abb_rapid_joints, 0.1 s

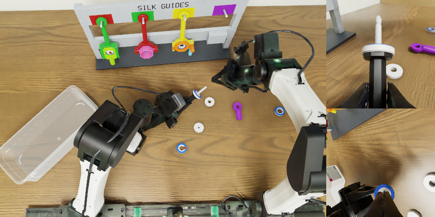R joints 2 103 74 -39 -38 22, 396 -135 133, 26 62 -74, -15 -73 -66, 0. L joints -30 126 37 77 31 8, 350 -47 57, 47 -86 -20, -88 -48 -2, 15. Camera 43 39 904, 32 -1 -95, -2 -100 0
T_ROB_R: MoveAbsJ [1.9,103.1,73.5,-39.2,-37.6,21.8], vmax, fine, tool0;
T_ROB_R: g_MoveTo 0.0;
T_ROB_L: MoveAbsJ [-29.8,125.7,36.7,77.1,31.0,7.7], vmax, fine, tool0;
T_ROB_L: g_MoveTo 15.3;

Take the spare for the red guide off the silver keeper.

T_ROB_R: MoveAbsJ [1.9,103.2,73.7,-39.4,-37.7,21.6], vmax, fine, tool0;
T_ROB_L: MoveAbsJ [-29.8,125.7,36.8,77.1,31.0,7.7], vmax, fine, tool0;
T_ROB_L: g_MoveTo 0.0;
